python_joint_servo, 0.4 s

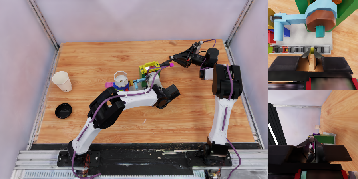R joints -6 134 78 59 -68 91, 506 -185 146, 46 89 1, 2 0 -100, 15. L joints -60 129 96 -41 -51 -70, 328 -47 45, 75 23 -62, 29 -96 -1, 10. Camera -179 3 955, 51 4 -86, 1 -100 -4
right.servo_j([-0.104, 2.344, 1.353, 1.028, -1.193, 1.589])
right.gripper.move(0.015)
left.servo_j([-1.052, 2.246, 1.670, -0.714, -0.881, -1.214])
left.gripper.move(0.010)

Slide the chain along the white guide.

right.gripper.move(0.000)
left.servo_j([-1.054, 2.263, 1.700, -0.716, -0.884, -1.203])
left.gripper.move(0.000)
